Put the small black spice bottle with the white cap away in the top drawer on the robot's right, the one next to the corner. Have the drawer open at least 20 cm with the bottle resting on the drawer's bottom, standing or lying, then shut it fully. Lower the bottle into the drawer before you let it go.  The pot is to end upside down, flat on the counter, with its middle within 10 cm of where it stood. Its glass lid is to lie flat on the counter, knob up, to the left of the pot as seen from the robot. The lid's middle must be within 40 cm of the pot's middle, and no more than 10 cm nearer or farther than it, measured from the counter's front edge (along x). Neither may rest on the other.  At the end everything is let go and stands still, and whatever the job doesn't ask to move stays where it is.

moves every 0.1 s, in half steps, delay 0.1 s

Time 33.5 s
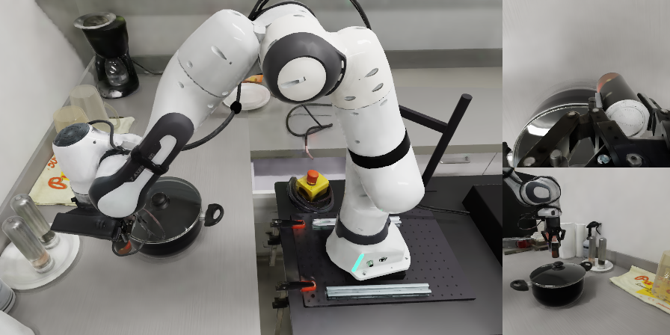C545 R418690374498600501401498514041e521564378

R586460539
R561470527
R550474522
R539476519
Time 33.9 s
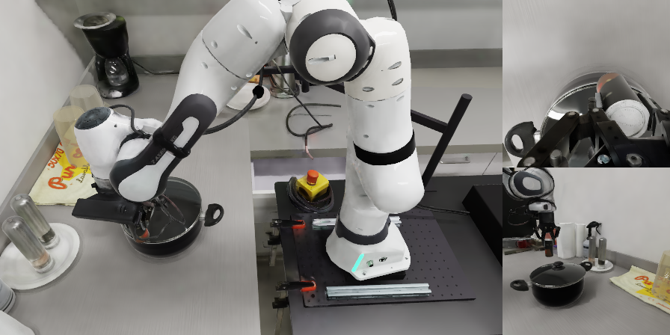C545 R429685379500600501401500514041e530558380

R534478519
R528478520
R521480519
R515482516
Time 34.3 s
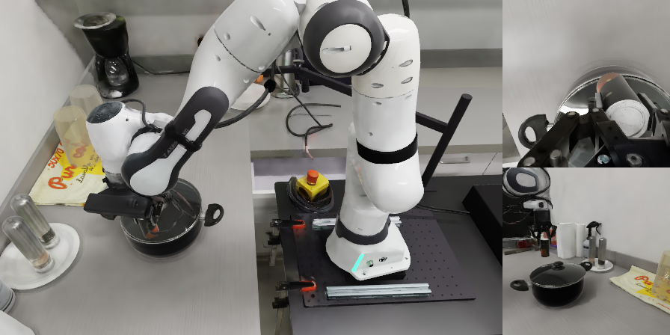C545 R435683381501600501401501514041e535555380

R512482513
R509484514
R509482514
R505484512
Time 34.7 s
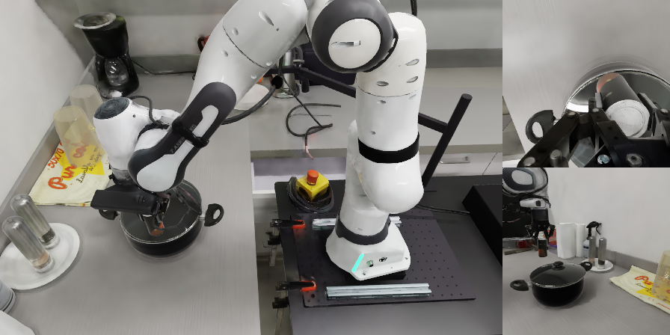C545 R438682382501600501401501514041e538554381

R499486510
R495488509
R491488508
R489490506
